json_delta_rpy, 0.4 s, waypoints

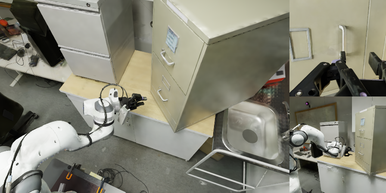R 654 -229 252, 66 -65 -38, -27 27 -93, 45. Camera 168 -448 1099, 51 22 -83, 39 -92 -1

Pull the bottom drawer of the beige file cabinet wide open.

{"arm": {"position": {"x": 70.6, "y": -58.2, "z": -23.4}, "rotation": {"roll": -1.7, "pitch": -1.4, "yaw": 2.0}}}
